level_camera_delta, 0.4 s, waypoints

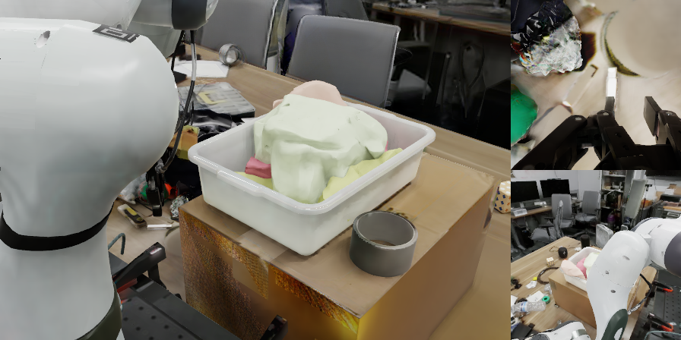R -227 660 986, 1 100 -3, 8 -3 -100, 30. Camera 727, 0 49 87, 100 0 0

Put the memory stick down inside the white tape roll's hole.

R496554511503503501501
